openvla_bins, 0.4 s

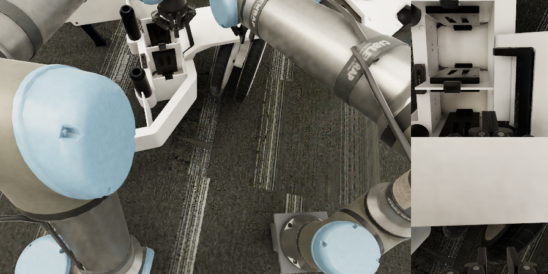R 124 -297 718, -2 31 95, 97 -21 9, 25. L -91 -325 748, -2 32 95, 97 -20 9, 2. Camera 945, 2 -32 -95

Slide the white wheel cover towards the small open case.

129 126 110 128 128 128 254 125 123 111 128 128 128 203
